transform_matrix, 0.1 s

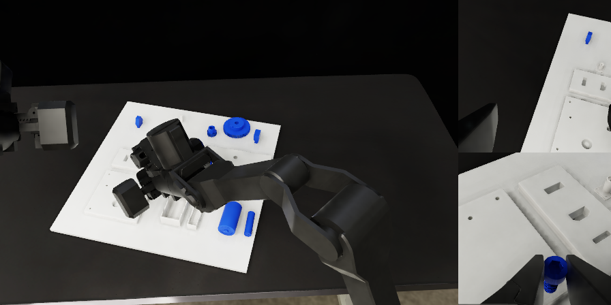R 442 108 63, 64 51 -58, 62 -78 1, 9. L 357 252 287, 77 1 -63, 0 -100 -2, 57. Camera -120 -10 716, 68 -5 -73, -8 -100 -1
right matrix: 0.447 0.625 0.640 0.442 0.365 -0.781 0.507 0.108 0.816 0.007 -0.577 0.063; gripper: 0.009
left matrix: 0.633 -0.003 0.774 0.357 -0.016 -1.000 0.009 0.252 0.774 -0.018 -0.633 0.287; gripper: 0.057

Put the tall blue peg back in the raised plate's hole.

right matrix: 0.480 0.548 0.684 0.459 0.320 -0.836 0.445 0.057 0.816 0.005 -0.577 0.081; gripper: 0.001
left gripper: 0.058
